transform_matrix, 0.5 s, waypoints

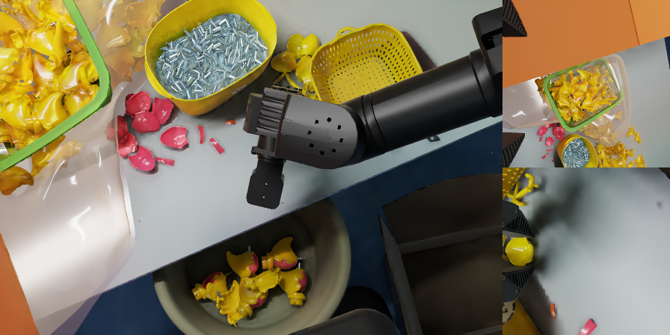R 469 -147 19, 36 -22 -90, 53 85 1, 37. L 371 345 524, 52 -15 -84, -26 -97 2, 108. Camera 150 16 1026, 23 -8 -97, -34 -94 0
right matrix: -0.766 0.529 0.365 0.469 0.481 0.849 -0.219 -0.147 -0.426 0.007 -0.905 0.019; gripper: 0.037
left matrix: 0.811 -0.258 0.524 0.371 -0.207 -0.966 -0.154 0.345 0.546 0.017 -0.837 0.524; gripper: 0.108

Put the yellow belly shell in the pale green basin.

right matrix: -0.826 0.460 0.325 0.386 0.426 0.888 -0.175 -0.133 -0.369 -0.007 -0.929 0.141; gripper: 0.000
